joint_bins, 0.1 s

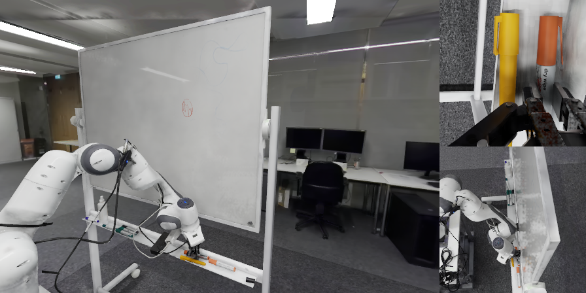R joints -10 33 -11 -119 52 161 16, 578 -246 11, 31 3 -95, 94 12 31, 18. Camera -181 -741 711, 89 44 -16, 44 -90 1

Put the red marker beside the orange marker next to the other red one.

129 127 122 130 121 122 135 0
